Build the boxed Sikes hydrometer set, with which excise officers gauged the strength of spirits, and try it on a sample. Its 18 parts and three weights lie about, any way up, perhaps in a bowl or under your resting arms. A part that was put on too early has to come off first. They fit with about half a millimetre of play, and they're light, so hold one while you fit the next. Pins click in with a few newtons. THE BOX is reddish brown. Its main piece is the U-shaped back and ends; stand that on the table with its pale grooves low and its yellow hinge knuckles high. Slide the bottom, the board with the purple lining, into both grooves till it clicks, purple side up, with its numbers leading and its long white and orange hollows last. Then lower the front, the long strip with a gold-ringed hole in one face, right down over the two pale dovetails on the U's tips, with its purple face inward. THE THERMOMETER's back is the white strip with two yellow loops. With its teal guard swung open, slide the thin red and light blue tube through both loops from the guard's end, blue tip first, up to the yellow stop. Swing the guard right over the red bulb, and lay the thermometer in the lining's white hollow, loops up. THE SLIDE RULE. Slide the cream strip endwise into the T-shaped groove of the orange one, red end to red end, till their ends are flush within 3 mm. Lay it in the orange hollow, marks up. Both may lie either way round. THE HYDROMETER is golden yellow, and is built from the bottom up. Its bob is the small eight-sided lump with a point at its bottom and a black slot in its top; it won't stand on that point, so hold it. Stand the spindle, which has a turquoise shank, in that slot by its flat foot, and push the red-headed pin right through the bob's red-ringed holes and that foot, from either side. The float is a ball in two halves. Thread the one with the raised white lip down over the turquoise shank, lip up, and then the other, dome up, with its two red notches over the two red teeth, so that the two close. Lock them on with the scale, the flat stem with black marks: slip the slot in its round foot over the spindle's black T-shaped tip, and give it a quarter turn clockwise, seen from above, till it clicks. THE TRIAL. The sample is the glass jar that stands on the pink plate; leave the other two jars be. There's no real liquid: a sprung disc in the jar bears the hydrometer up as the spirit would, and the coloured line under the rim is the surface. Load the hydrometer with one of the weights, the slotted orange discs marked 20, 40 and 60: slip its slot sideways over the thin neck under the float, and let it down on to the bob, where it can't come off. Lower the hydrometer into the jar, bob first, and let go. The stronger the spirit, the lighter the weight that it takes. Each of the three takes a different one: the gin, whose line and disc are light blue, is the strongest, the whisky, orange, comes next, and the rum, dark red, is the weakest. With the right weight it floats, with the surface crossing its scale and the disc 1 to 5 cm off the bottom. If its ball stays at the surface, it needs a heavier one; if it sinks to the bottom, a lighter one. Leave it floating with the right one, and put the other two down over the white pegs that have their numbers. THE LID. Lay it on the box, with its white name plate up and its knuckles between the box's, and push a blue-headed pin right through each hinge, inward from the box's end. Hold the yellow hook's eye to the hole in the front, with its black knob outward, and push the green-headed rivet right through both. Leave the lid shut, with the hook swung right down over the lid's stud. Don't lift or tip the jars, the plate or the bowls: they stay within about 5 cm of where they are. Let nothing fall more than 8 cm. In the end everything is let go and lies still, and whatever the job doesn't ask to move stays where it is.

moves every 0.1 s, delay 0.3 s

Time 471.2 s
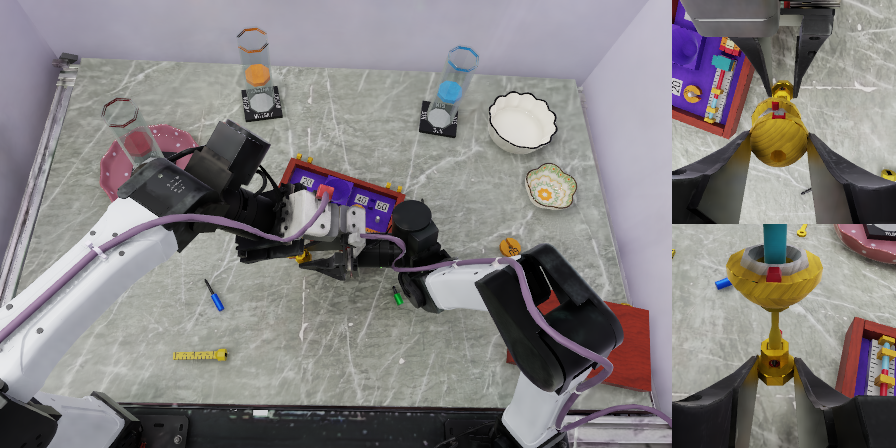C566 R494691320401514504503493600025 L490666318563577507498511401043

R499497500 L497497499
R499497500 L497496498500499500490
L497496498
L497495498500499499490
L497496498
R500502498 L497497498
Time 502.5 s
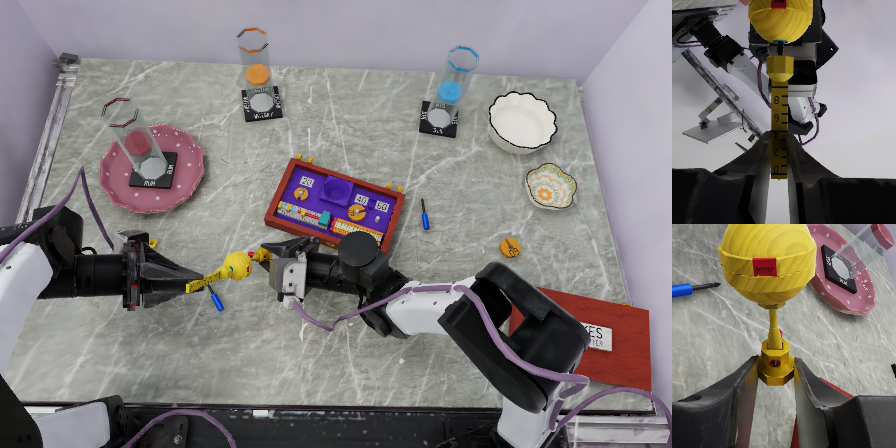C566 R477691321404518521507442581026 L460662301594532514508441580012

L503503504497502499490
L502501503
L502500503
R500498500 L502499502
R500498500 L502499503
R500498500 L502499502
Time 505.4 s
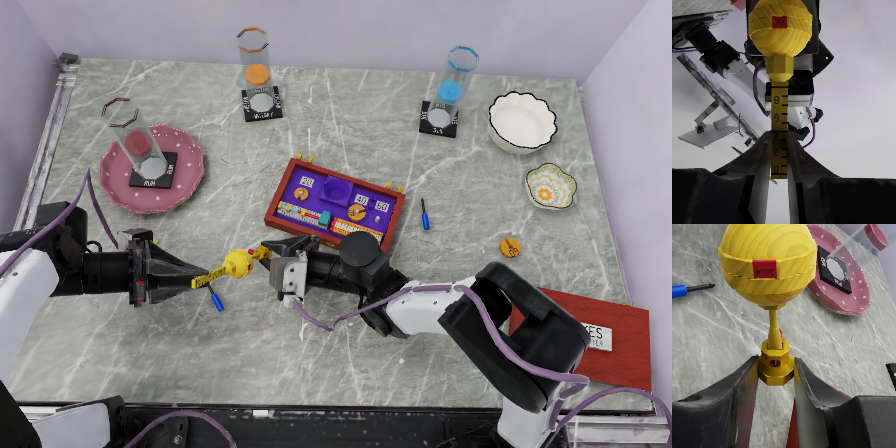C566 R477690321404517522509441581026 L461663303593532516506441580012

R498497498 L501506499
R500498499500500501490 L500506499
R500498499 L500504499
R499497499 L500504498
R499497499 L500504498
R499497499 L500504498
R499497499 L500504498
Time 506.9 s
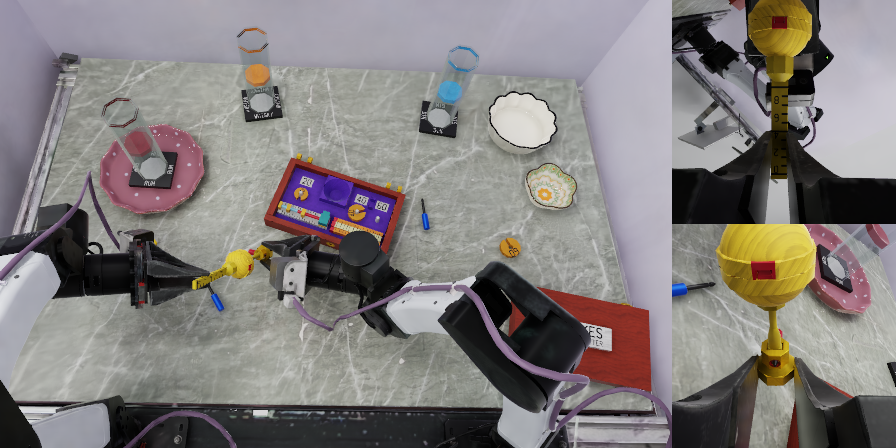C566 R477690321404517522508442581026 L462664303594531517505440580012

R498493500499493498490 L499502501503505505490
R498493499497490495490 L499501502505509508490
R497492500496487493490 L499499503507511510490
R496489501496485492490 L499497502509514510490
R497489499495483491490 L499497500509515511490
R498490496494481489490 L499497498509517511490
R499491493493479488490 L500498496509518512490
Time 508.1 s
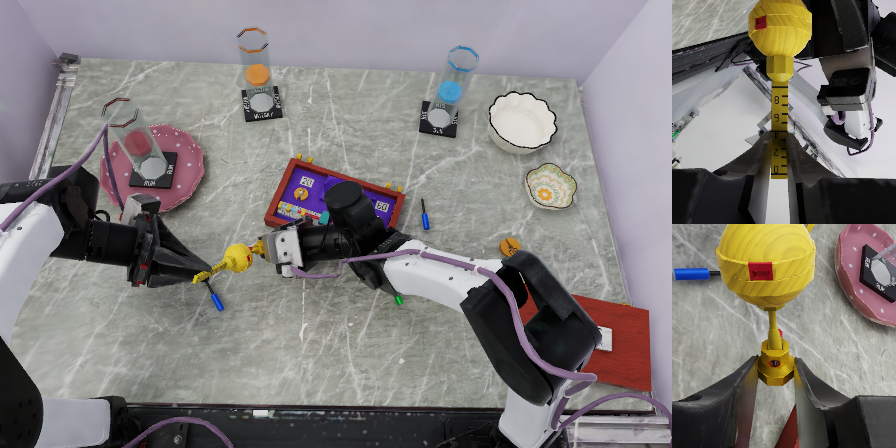C566 R476690324407537496478454586025 L462663306587549500538432562012

R504501480484478488490 L500502493506518512490
R507500478483479488490 L501501493505517511490
R509499476482481489490 L501500493504516510490
R510498475482483490490 L502499493503515508490
R513497473481485491490 L503497493502514506490
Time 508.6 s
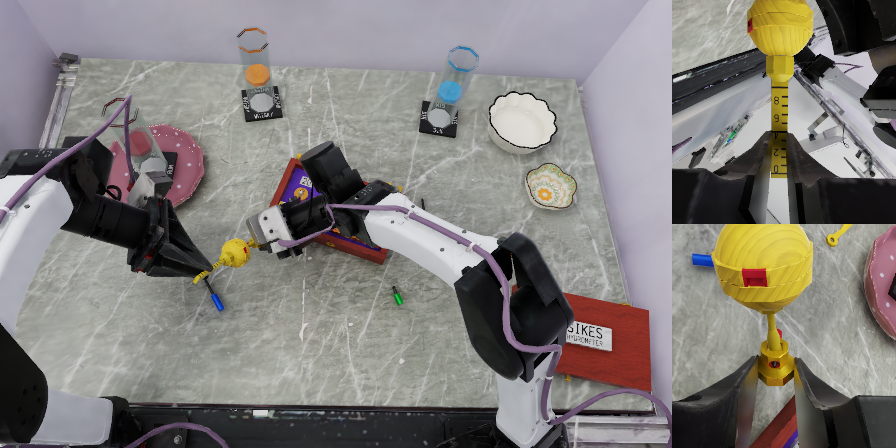C566 R474690327416549476455464582025 L461664306577563492560433544011

R514498475482490492490 L503495492499510503490
R515500476483493494490 L503493491497506500490
R515500477484496495490 L504492490495504498490
R514500479485497497490 L503491492496503497490
R512500480485498497490 L502492493496502497490
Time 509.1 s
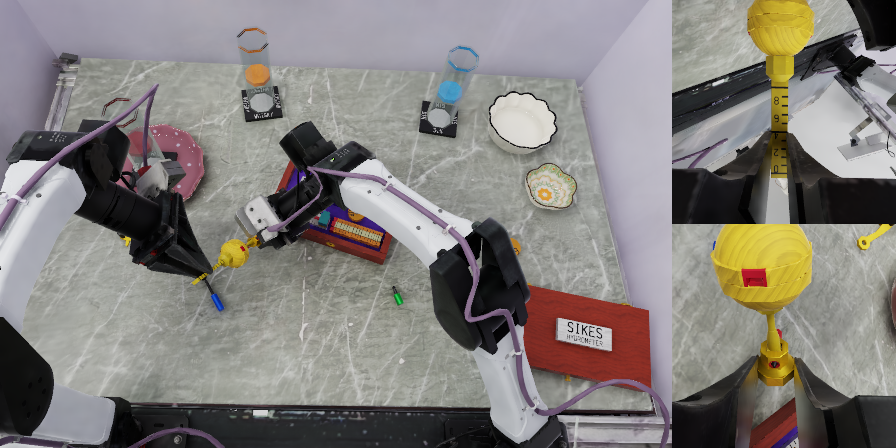C566 R474691326426556464442472576025 L461665306568572486572438531011

R512500481485498497490 L502492494496502497490
R512501481485498497490 L502492494496501497490
R512500481485498497490 L502492494496501497490
R511501481486498497490 L502492495496501497490
R510500482488499497490 L502493496497501497490
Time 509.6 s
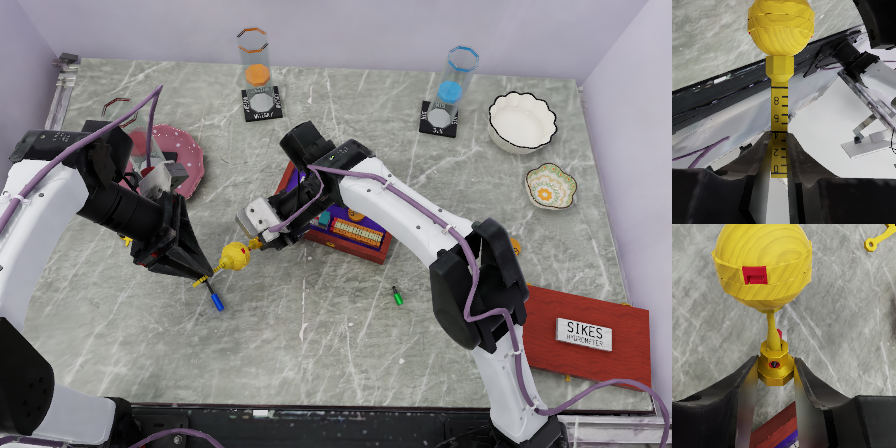C566 R475691326426556462441473576025 L461665305568572485572438530011

R510501485490499497490 L503494498
R510502488492500496490 L502496500
R509502491493500496490 L502497501
R508503494495500496490 L501499502
R506503496497500497490 L500500503
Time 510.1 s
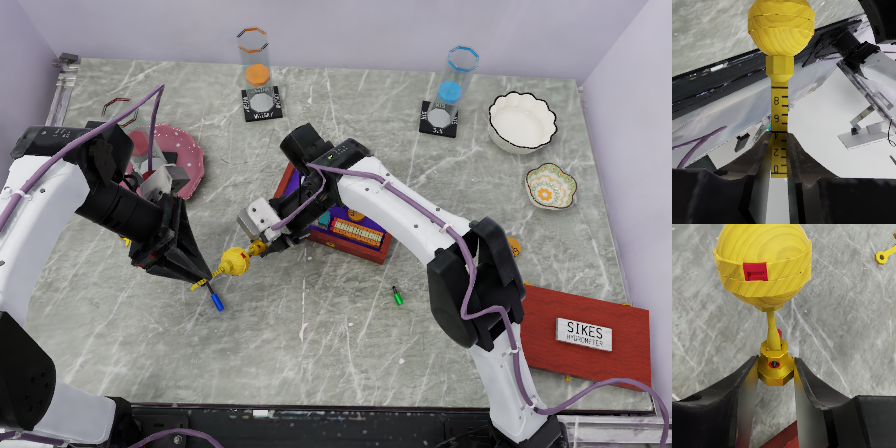C566 R475690322427552456439479577025 L462663303569570480572438532011

R504504497 L500501503
R503504498 L499502503
R503504498 L499502503
R502504498 L499502503
R502504499 L498502503
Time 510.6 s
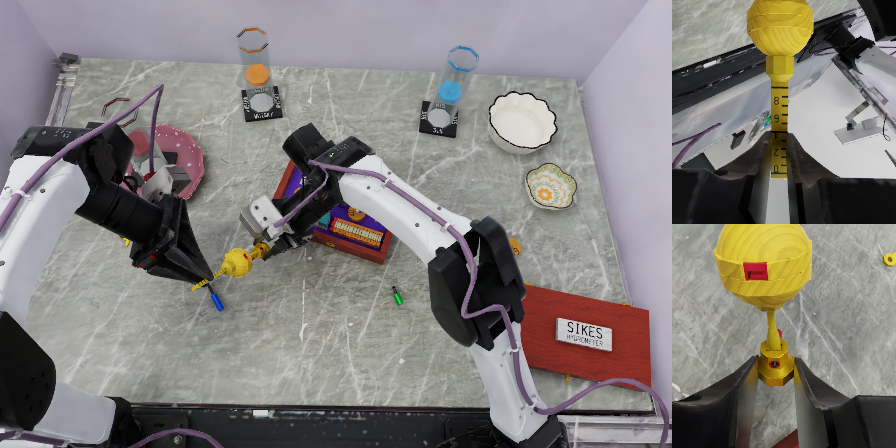C566 R476690321427551455439482577025 L462663303570568480571437533011

R502504499 L498502503
R502504499 L498502503
R502504499 L498502503
R501504499 L498502503
R501504499 L499501503
R501503499 L499501502
R501503499
R501502499
R501502499
R501502499 L499500501499499499490
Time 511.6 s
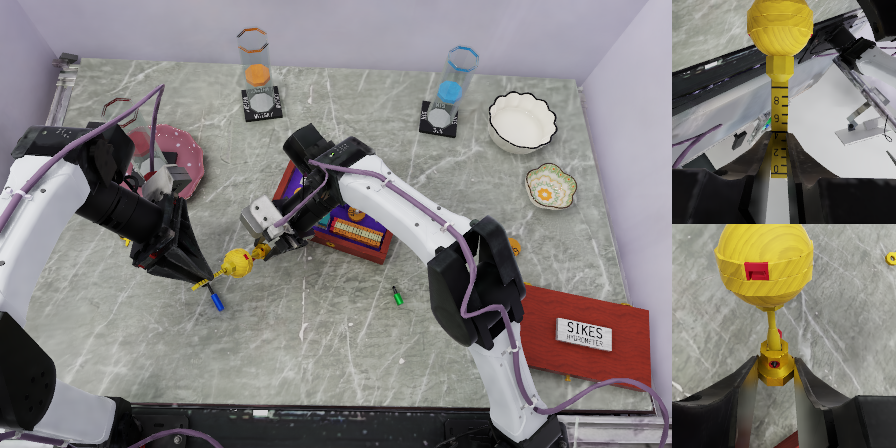C566 R477690321427551454439483577025 L462663303570569480571437532011

R501502499 L498500502498498498490
R501502499 L497500502497498497490
R501502500 L498501502496498495490
R503504501500501498490 L498499501496498495490
R504505503501501498490 L499498499496498496490
R504505503 L500496497497498496490
R503504503501501498490 L500495496497498496490
R503504503 L500495496497498496490
R503504503 L500495496497498497490
R501503501 L500496497497498497490
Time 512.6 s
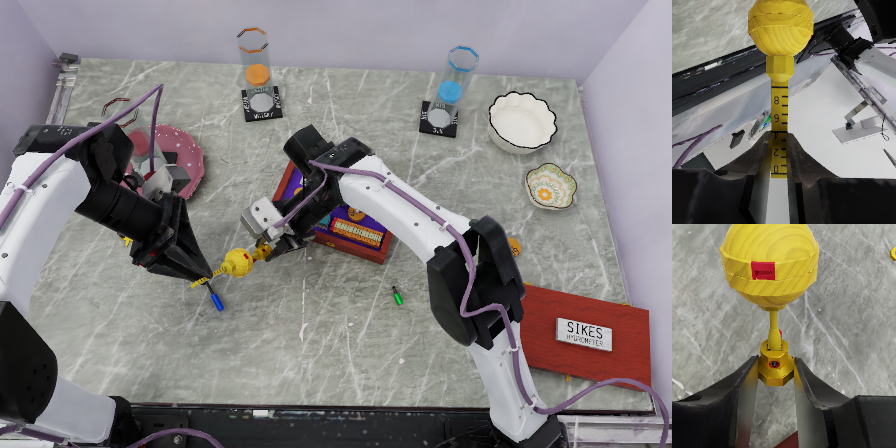C566 R477691321428552455439483578025 L462664304571568480570437533011

R499502499501500499490 L500496498497498497490
R499502498 L500496497497498497490
L501496497497499497490
L502496496497499497490
R501501502 L502496496497499497490
R501501502 L502496496497499497490
R500501502 L502496496497499497490
R500500502 L502496496497499497490
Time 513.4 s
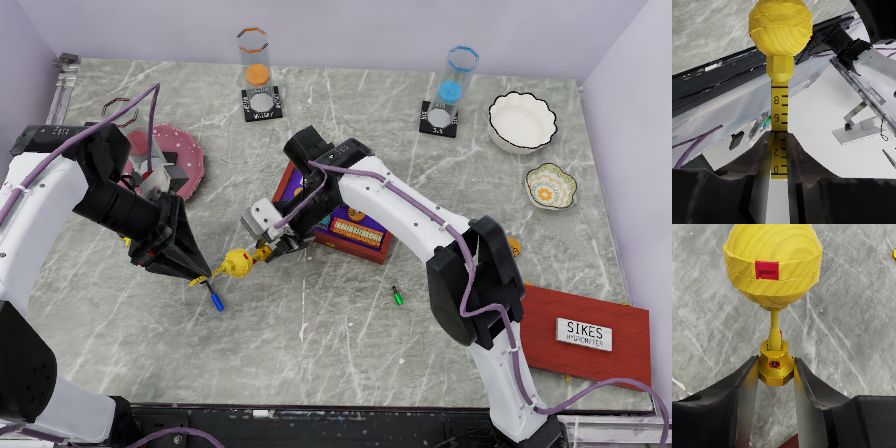C566 R477691320428552454439484578025 L461664304571568481570437534011

R500500503 L503497496497499497490
R501500504 L503497496497500497490
R501500503 L503497496497500498490
R501499504 L503496497498500498490
R500499503 L503497497
R500499503 L503497497
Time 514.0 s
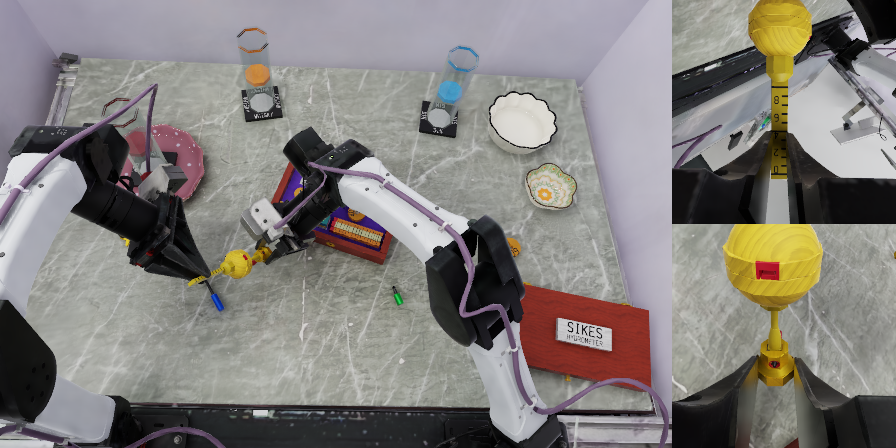C566 R477692320428551454439485578025 L461664304572567480569436534011

R500499503 L502497498
R501499503 L502497498
R501500502 L502498498
L501498498
L501499498
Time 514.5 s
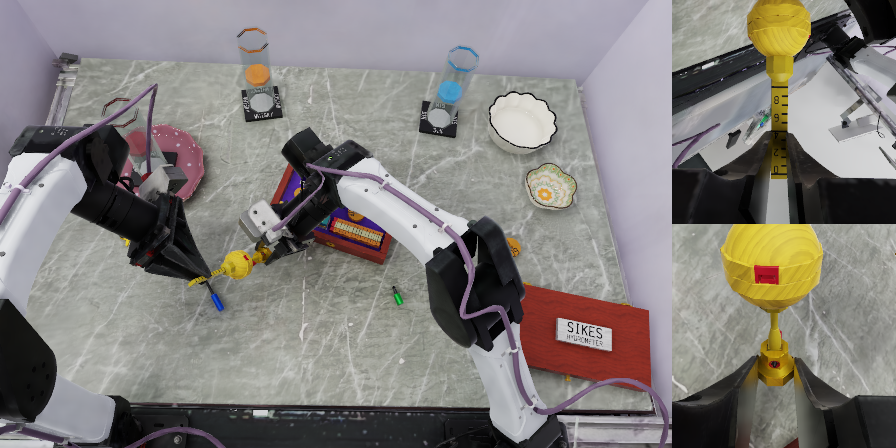C566 R477692320428553454439484577025 L461663304572566480568436535011

L501499498
L501499498
L501499498499500500514
L501499498499500500514
L500499499499500500513
R497497498498499502490 L498503503
R495494495497498504490 L497506506504500503500
R494494494497498504490 L497507506504501503500
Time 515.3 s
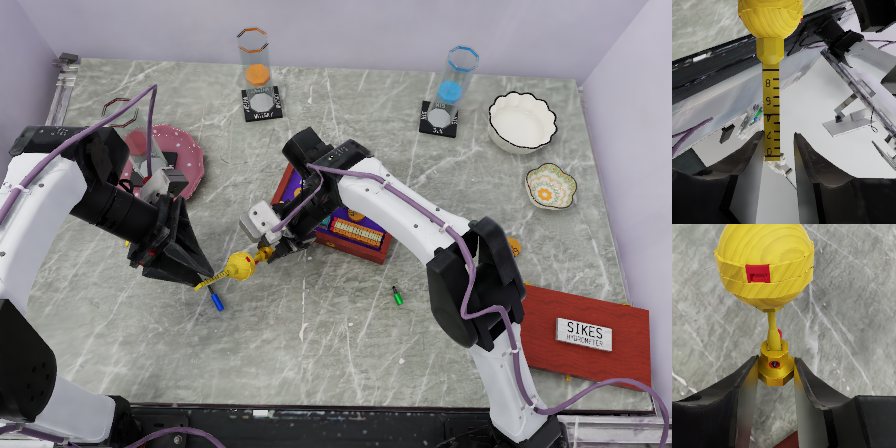C566 R478693322430557457439484578025 L462661302574563478566436539024

R493494495498498504490 L497507506504500503500
R494494495497498504490 L497506506504500503500
R494494497498499504490 L497506505504500503500
R496495498498499503490 L492503510502500503500
R496496500 L486499516
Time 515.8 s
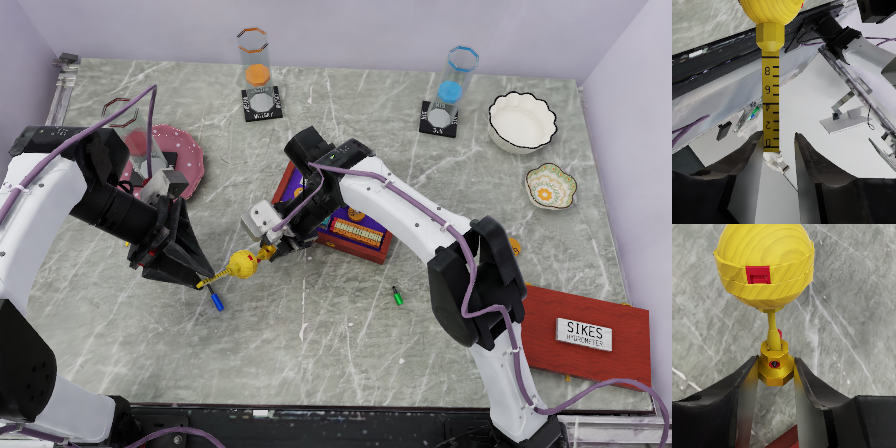C566 R479693322430556457439484578025 L462662303574563478566435538024

R497498501 L478489529508499504500
L471480540514499505500
R497498506498504502490 L471465543530498510500
R493493513497508504490 L474454542542497515500
R484480527495517509490 L478448541551496519500
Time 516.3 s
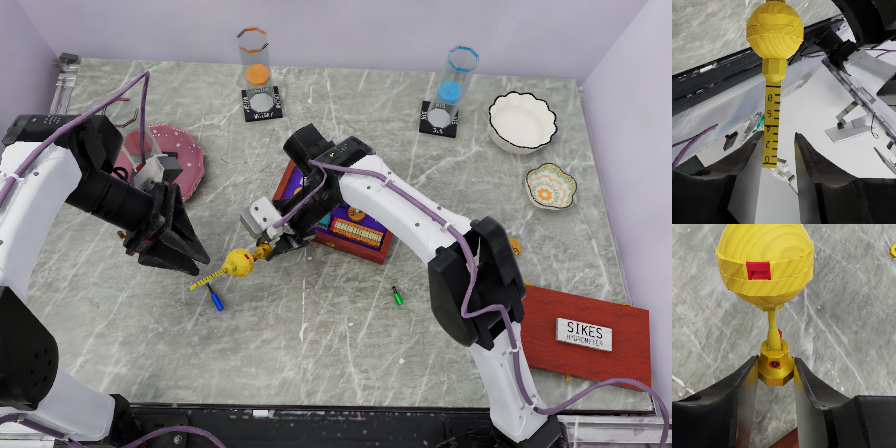C566 R477691321428553455439483578025 L458660312573567486568434533024

R476469538493525513490 L479441545558495521500
R472460548491531516490 L477437552562492521516
R468445555493533519490 L476437560563491521516
R460427562494537524490 L475437565563490521511
R455417567495540527490 L474437568564490521500
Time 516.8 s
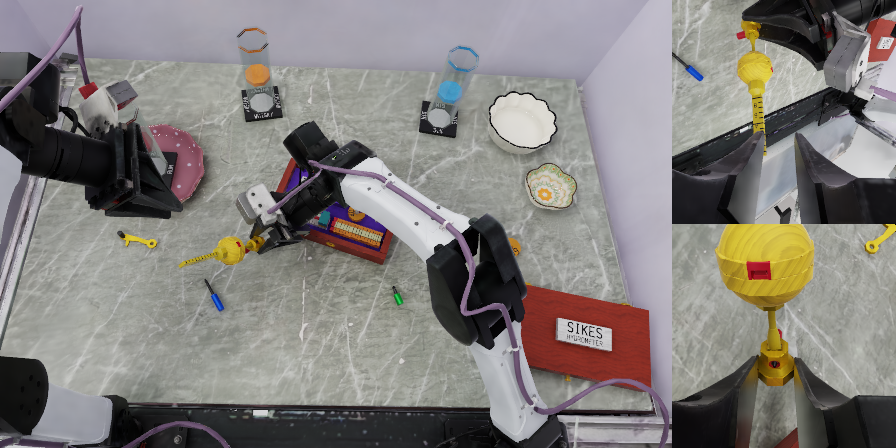C566 R473691327419546464454489588025 L451642325560573532578437497028

R456416571494543527490 L477441567559491519500
R458415575494547527490 L481441566557492518500
R467426568495542524490 L490453562544494514500
R471437559497537521490 L497465556532496510500
R480455543498528517490 L501473544521497507500
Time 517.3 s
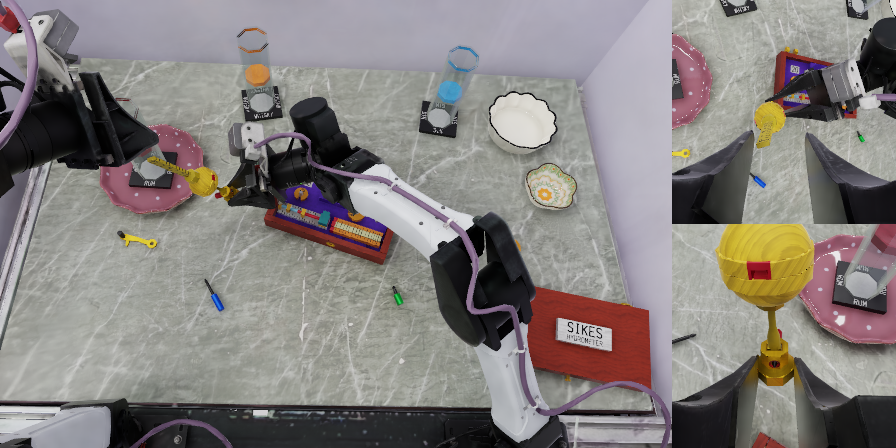C566 R461675348403525497495495600025 L444625343543545578589465471040

R487468534499523513490 L501483535514498505500
R493474526501518510490 L499486524510498503500
R496475522504514509490 L499483516510498503500
R497473519506512508490 L499481511510498503500
R497472517507510508490 L499482510509499502500
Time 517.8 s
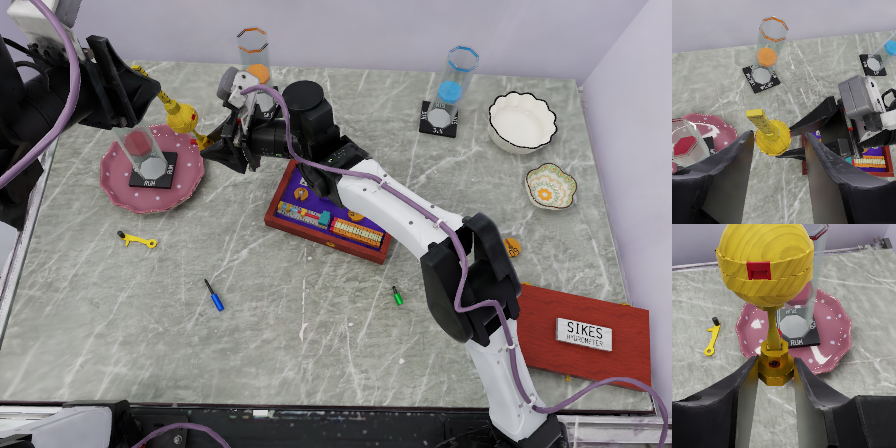C566 R454665359403514520520503598025 L444622356539531587591476467040

R497473516507510508490 L499483509508499502500
R497474516507510508490 L499484508508499502500
R497476514507509507490 L499485508507499502500
R498479512506507506490 L500488506505500502500
R499483510505506505490 L500492504503500501500
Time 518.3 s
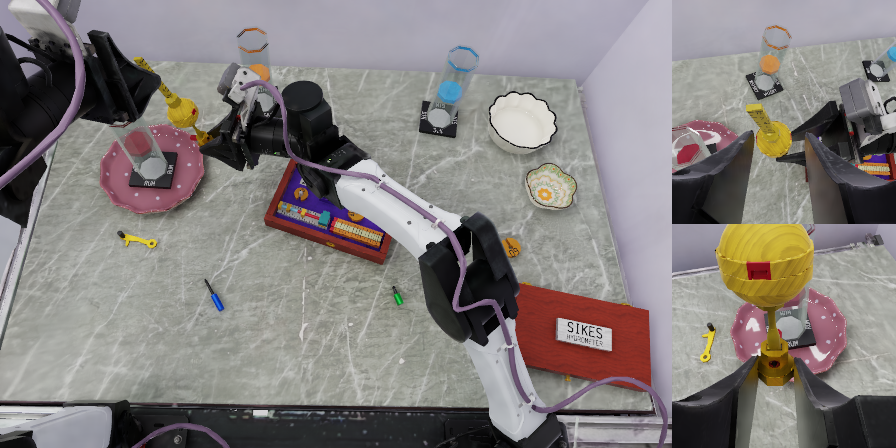C566 R454664361404512523524503597025 L444620358538528588592478467040

R500488507504504503490 L500496502
R501494504502502502490
R501498501
L501502499
L501502499
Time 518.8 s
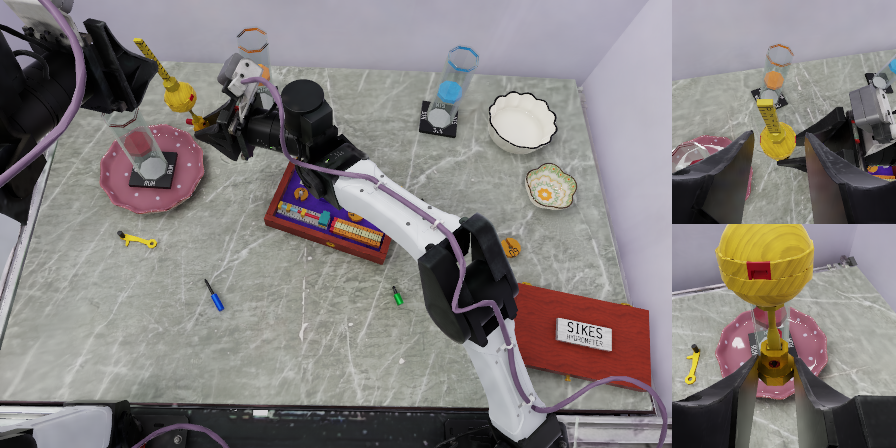C566 R453659364405506530530499595025 L444616359537524590592481467040

R501502499 L500502499
R501501499
hold
R501501499
hold
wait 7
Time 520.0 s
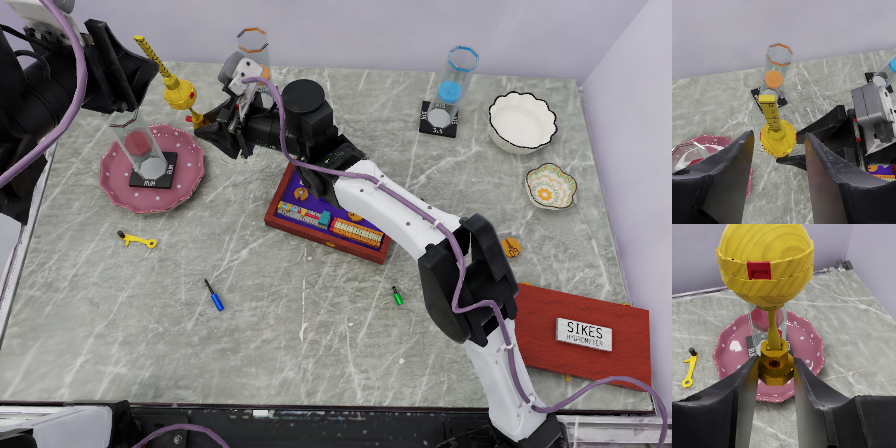C566 R453658364405505531531499595025 L444617359538524589592481467040

hold
hold
hold
hold
hold
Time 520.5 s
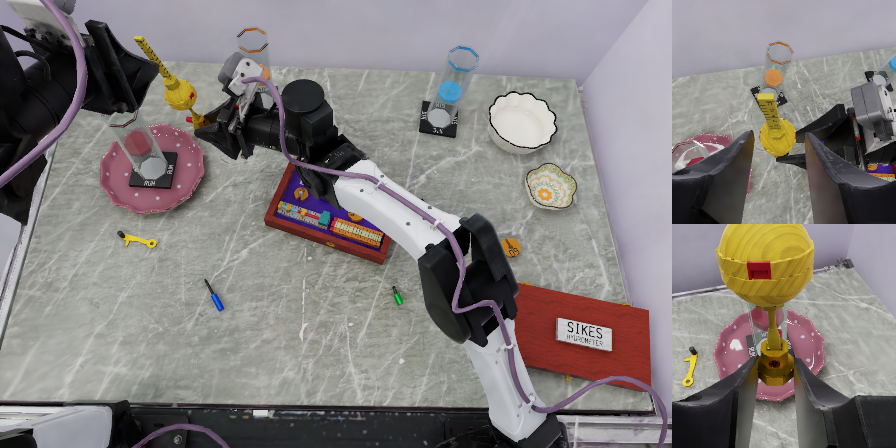C566 R453659364405506531531499595025 L444617359538525589592480467040

L499502504502500498492
L496505509503500496492
L499507513503500495494
L501511515503500495500
L502511514501500495500
L502509512501500496500
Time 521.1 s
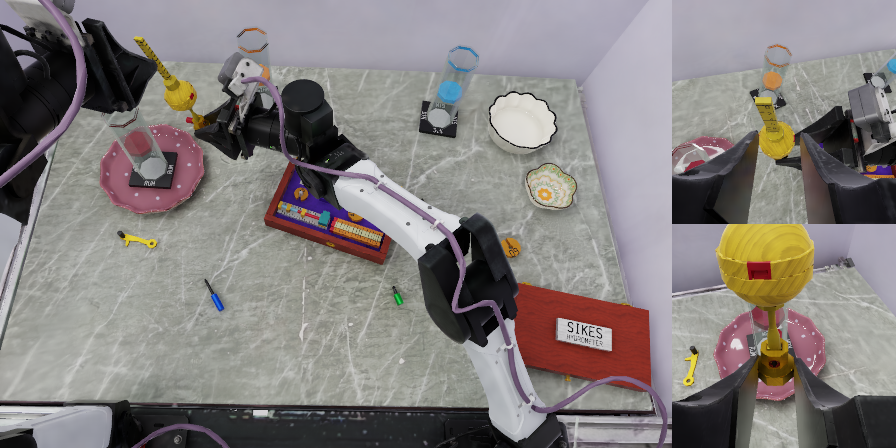C566 R453659364405506530530499595025 L445616360539522589592480465032

L503506511501500497500
L504505511501500497500
L504504510
L503503509
L503501508
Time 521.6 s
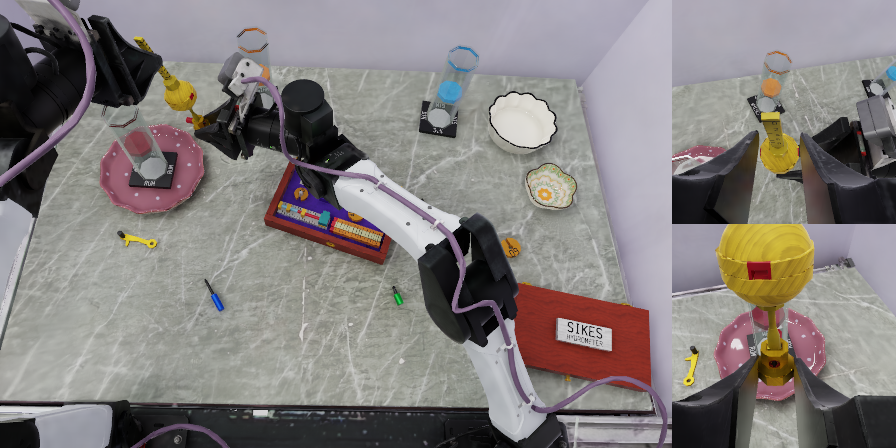C566 R453659364405506530530499595025 L445619364539521590591478465032

L502498506502499498500
L502496505503499498500
L502495503503499498500
L503495503503499498500
L502496502502499498468
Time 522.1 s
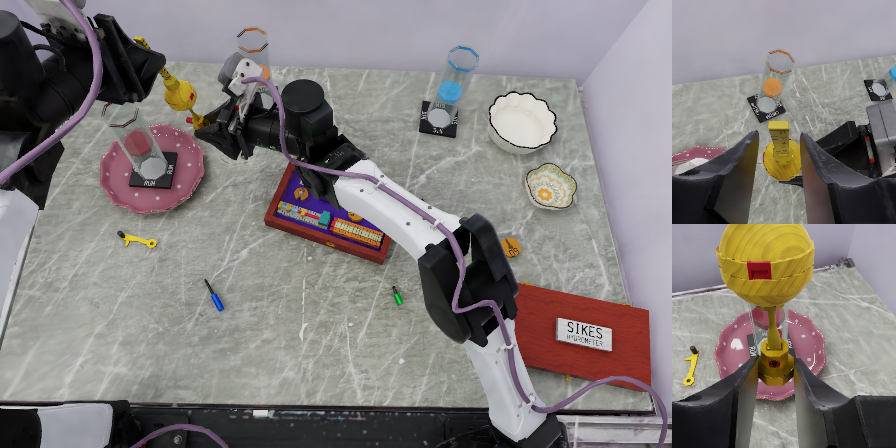C566 R453659364405506530530499595025 L445621366539522589591477466032

L502497502502499499468
L502499502501499499479
L501499502501499499489
L500500501501499499489
L499500501501499500489
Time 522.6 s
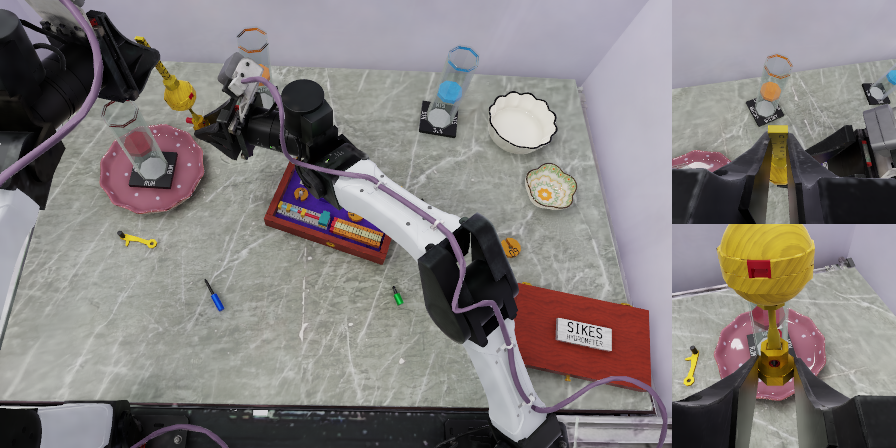C566 R453659364405506530530500595025 L446620367539521590591477465011

hold
hold
hold
hold
R500500500500500500522
